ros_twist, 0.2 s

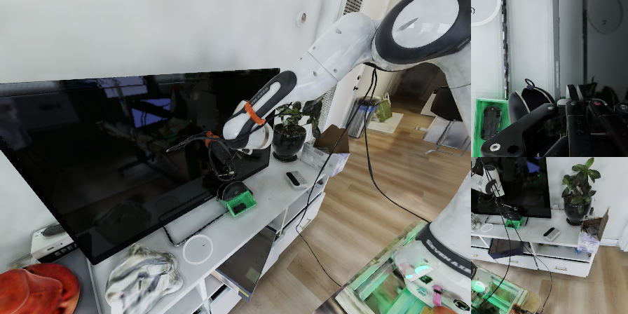R 610 371 214, 18 38 -91, 94 19 27, 6. Camera 48 577 681, 74 -41 -53, -47 -88 2

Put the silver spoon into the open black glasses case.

twist: {linear: {x: -0.025, y: 0.032, z: -0.067}, angular: {x: 0.00, y: 0.00, z: 0.00}}
gripper: {position: 0.000}
